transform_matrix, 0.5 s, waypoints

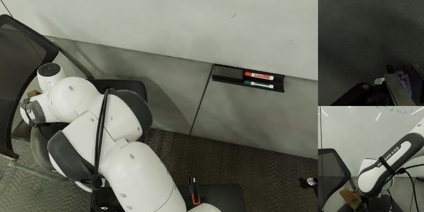R 478 480 4, -7 18 -98, 91 42 1, 19. Camera 38 60 992, 46 0 -89, 1 -100 1
matrix: -0.414 0.907 -0.074 0.478 0.889 0.421 0.179 0.480 0.194 0.008 -0.981 0.004; gripper: 0.019

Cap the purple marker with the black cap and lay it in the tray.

matrix: -0.427 0.904 -0.007 0.483 0.904 0.427 0.014 0.466 0.016 0.000 -1.000 0.018; gripper: 0.042
